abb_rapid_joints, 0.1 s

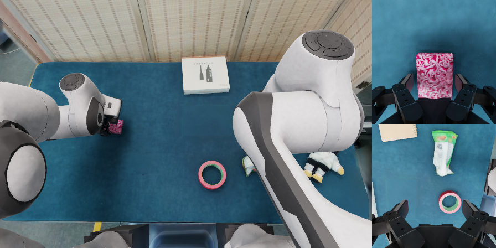R joints 0 -40 -1 -153 0 112 44, 328 -252 302, -2 0 -100, -100 -2 2, 85. L joints -2 18 3 -141 -2 159 57, 477 264 29, 0 0 -100, -99 15 0, 68. Camera 127 -46 882, 36 0 -93, -5 -100 -2
T_ROB_R: MoveAbsJ [0.3,-40.1,-0.6,-153.3,-0.4,112.0,44.2], vmax, fine, tool0;
T_ROB_R: g_MoveTo 84.9;
T_ROB_L: MoveAbsJ [-1.7,18.3,3.1,-141.2,-1.8,159.3,56.8], vmax, fine, tool0;
T_ROB_L: g_MoveTo 68.0;

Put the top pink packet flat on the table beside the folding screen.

T_ROB_L: MoveAbsJ [-1.4,18.0,3.0,-141.5,-1.9,159.3,56.9], vmax, fine, tool0;
